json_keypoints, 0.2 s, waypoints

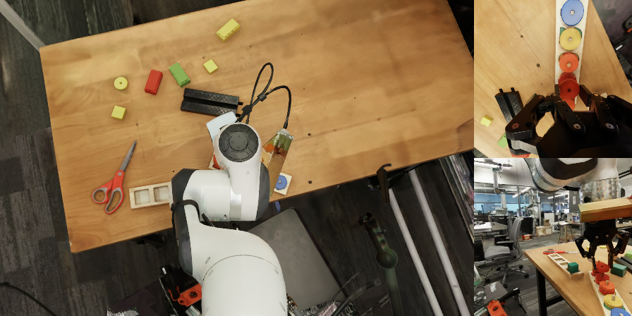R 358 -154 69, 13 -6 -99, -68 72 -14, 36. Camera 119 -40 1118, 23 -11 -97, -44 -90 0
{"arm": {"points": [342.2, -146.6, 187.4, 377.3, -173.9, 72.5, 338.8, -133.7, 64.9]}}

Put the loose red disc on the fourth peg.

{"arm": {"points": [350.5, -149.8, 180.1, 364.1, -160.5, 60.9, 350.3, -146.1, 59.7]}}
